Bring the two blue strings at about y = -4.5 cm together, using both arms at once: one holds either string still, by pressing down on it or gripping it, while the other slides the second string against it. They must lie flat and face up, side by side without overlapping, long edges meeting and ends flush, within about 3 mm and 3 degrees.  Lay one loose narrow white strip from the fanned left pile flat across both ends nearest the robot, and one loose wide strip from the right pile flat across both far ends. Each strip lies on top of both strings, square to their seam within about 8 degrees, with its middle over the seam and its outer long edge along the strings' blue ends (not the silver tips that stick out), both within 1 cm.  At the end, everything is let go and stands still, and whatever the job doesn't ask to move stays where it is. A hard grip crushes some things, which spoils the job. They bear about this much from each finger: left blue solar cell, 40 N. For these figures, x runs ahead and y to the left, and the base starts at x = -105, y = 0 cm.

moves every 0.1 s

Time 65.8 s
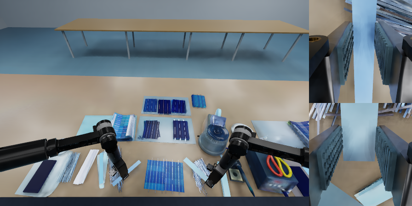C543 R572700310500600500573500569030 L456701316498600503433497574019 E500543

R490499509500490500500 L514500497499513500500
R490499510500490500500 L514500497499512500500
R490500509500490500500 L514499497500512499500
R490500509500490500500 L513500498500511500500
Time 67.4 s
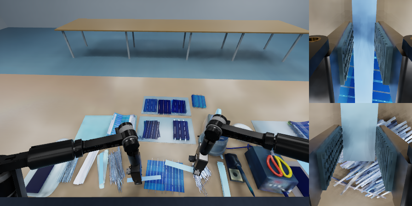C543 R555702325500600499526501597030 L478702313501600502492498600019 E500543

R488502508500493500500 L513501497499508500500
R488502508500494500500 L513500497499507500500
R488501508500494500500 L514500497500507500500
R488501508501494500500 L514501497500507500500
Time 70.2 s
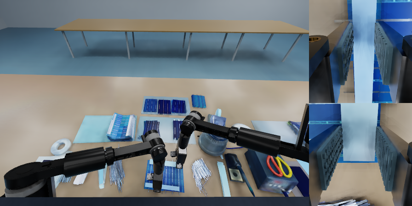C543 R533707335500600499511501599030 L502706306500600500510500600019 E500543

R499502500 L501502500
R499502500 L501502500
R499502500 L501502499
R499502501 L501502499
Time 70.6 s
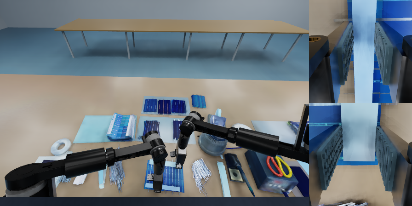C543 R532707335500600499511501599030 L503707306500600500510500600019 E500543

R499502501 L501502500
L501502500
R499501500 L502502499
R499502500 L502502499
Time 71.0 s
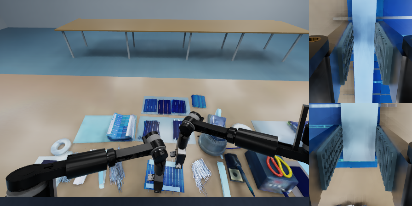C543 R532708335500600499511501599030 L503708305500600500510500600019 E500543

R499502500
R499502500 L500501500
hold
hold
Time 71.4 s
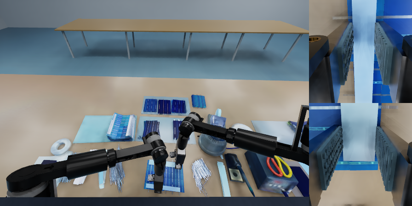C543 R532709335500600499511501599030 L503709305500600500510500600019 E500543

hold
hold
R500500500500500500516 L500500500500501500540
R500500500500500500516 L500500500500500500540
R500499500500500500512 L500500500500500500540
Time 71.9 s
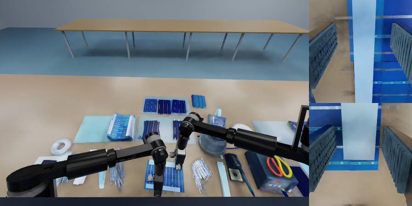C543 R532709335500600499511501599043 L503709305500600500510500599054 E500543

L501500500500500500521
L500500500500500500509
hold
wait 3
R500495500 L495500503501500499500
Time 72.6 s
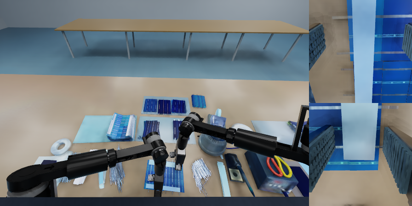C543 R532709335500600499510501599044 L504709306500600501510499599067 E500543

R500490500 L490500506502500499500
R500488500 L489500507502500500500
R500490501 L491500506502500500500
R501491501500500500517 L493501504
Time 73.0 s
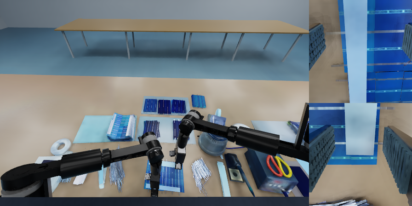C543 R531705335500600499510500600046 L500709308501600504511496599067 E500543

R502491500500500500517 L494502503501500500500
R502492500500500500512 L495502503
R502492500 L496501503501500500500
R502493500 L496501502
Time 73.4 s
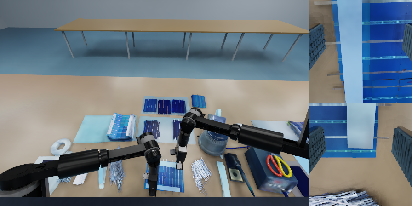C543 R532701335500600499510501600059 L498709309501600505511495599067 E500543

R502494501 L496501502501500500500
R502494501 L497501502
R501496500
R501497500500500500506
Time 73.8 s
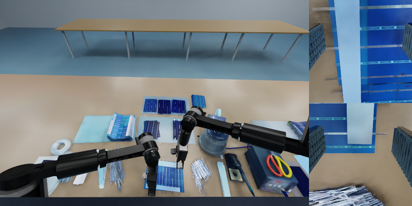C543 R533699335500600499510501600060 L497710310501600506511494599067 E500543

R501496500500500500506 L500501500
R501496500500500500506
R501496500
R501497500
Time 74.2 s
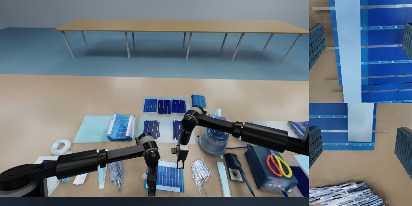C543 R533698335500600499510501600064 L497710309501600506511494599067 E500543

R501497500
R501497500
R501497501 L500501500
R501497500
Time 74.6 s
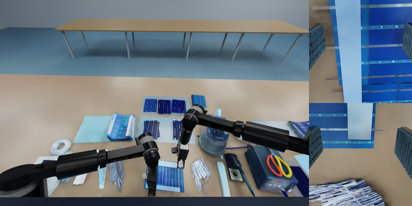C543 R533696335500600499510501600064 L497710309501600506511494599067 E500543

R501497500
R501498500
R501498500
R500498500
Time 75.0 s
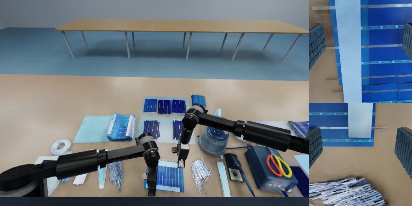C543 R534696335500600499510501600064 L497710309501600506511494599067 E500543

R500498500
R501497500 L500501500
R501497501
R501498501
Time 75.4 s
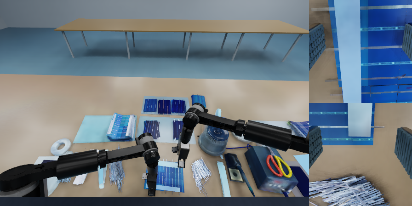C543 R534695335500600499510501600064 L497710310501600506511494599067 E500543

hold
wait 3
L500501501
L500502501
L500502501
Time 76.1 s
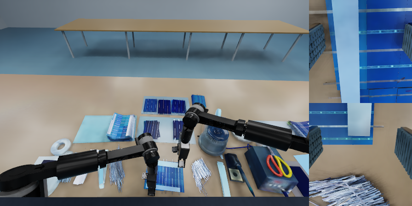C543 R534694335500600499510501600064 L496711310501600506510494599067 E500543

L500502501
hold
L501500501
L500500502
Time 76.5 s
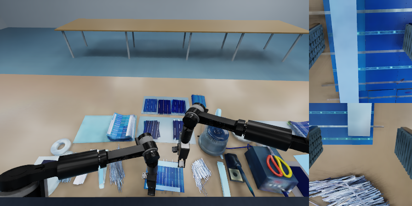C543 R534694335500600499510501600064 L496712310501600506511494599068 E500543

L500500503
L501500503
L501500502
L501500503
